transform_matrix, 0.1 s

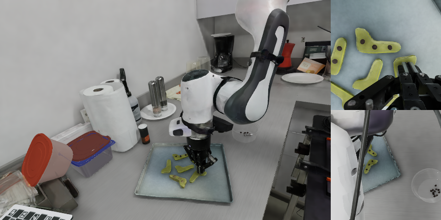R 469 224 24, -1 0 -100, -98 21 1, 6. Camera 251 594 488, 60 -66 -45, -77 -62 -13
matrix: -0.209 -0.978 -0.008 0.469 -0.978 0.209 0.005 0.224 -0.003 0.009 -1.000 0.024; gripper: 0.006

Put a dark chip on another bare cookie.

matrix: -0.214 -0.977 -0.004 0.470 -0.977 0.214 0.000 0.223 0.001 0.004 -1.000 0.025; gripper: 0.000
